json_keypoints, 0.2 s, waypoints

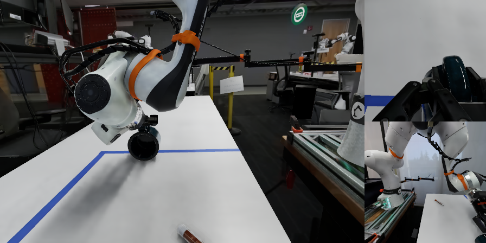R 589 -196 115, 6 -89 -44, -100 -6 -1, 42. Camera 374 436 310, 11 -95 -28, -99 -11 -4
{"arm": {"points": [581.6, -88.5, 168.3, 619.8, -193.9, 115.6, 558.0, -197.7, 114.8]}}

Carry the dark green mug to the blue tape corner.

{"arm": {"points": [571.2, -118.8, 214.9, 608.4, -192.4, 122.4, 546.8, -197.8, 122.6]}}
